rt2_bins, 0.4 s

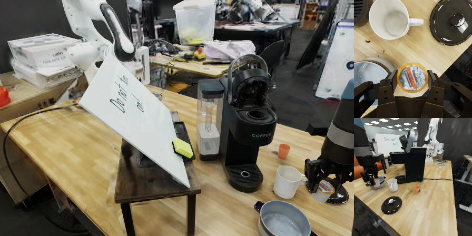R 360 76 128, 0 0 -100, -66 -75 0, 47. Camera 292 643 589, 67 -55 -49, -64 -76 -2

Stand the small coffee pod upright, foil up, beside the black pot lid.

0 129 129 128 128 128 128 114
